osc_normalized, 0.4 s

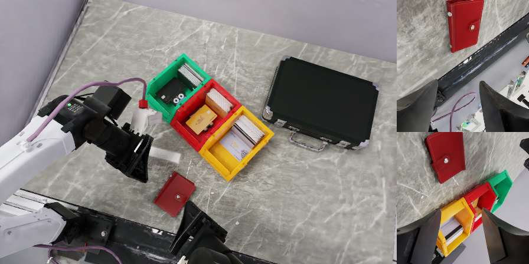R 119 -3 130, 27 64 -72, 28 66 70, 59. L 181 160 127, -10 -56 -83, -25 -79 56, 59. Camera 143 -4 766, 26 7 -96, 27 -96 0

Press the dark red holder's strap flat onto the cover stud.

[0.003, -0.001, 0.004, 0.000, 0.000, 0.000, -0.42, -0.002, 0.002, -0.003, 0.000, 0.000, 0.000, -0.42]
